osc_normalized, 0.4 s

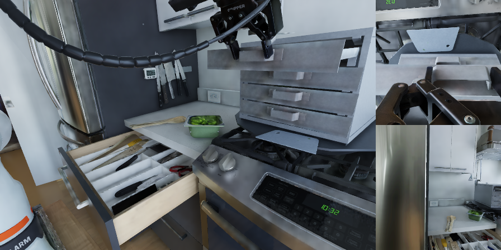R 475 -291 330, 45 -8 -89, 16 99 0, 75. Camera 60 -500 339, 66 67 -33, 69 -72 -7

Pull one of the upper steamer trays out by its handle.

[-0.005, 0.001, 0.005, 0.000, 0.000, 0.000, -0.37]
